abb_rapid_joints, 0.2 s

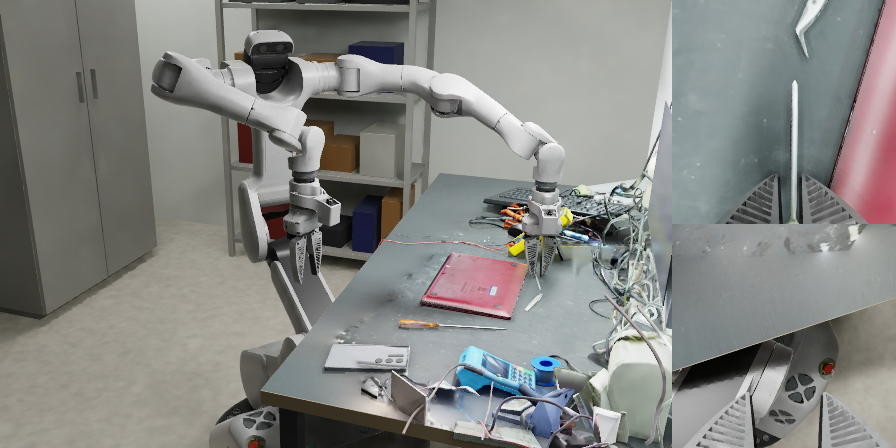R joints 25 -35 -122 -105 163 -45 -55, 164 -93 96, 1 0 -100, 42 -91 0, 52. L joints -5 49 125 -41 -48 41 -60, 278 551 15, 0 1 -100, -53 -85 -1, 15. Base. Camera 1627 -753 810, -84 42 -34, 45 89 0
T_ROB_R: MoveAbsJ [24.8,-35.4,-122.2,-105.5,163.3,-45.4,-54.7], vmax, fine, tool0;
T_ROB_R: g_MoveTo 52.1;
T_ROB_L: MoveAbsJ [-5.4,49.2,124.6,-41.4,-47.6,40.5,-59.8], vmax, fine, tool0;
T_ROB_L: g_MoveTo 14.5;
Set_base [0.0,0.0,0.0];

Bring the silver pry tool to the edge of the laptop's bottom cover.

T_ROB_R: g_MoveTo 52.3;
T_ROB_L: MoveAbsJ [-5.2,49.1,124.6,-40.9,-47.6,39.9,-60.2], vmax, fine, tool0;
T_ROB_L: g_MoveTo 0.0;
Set_base [-0.2,0.0,0.0];
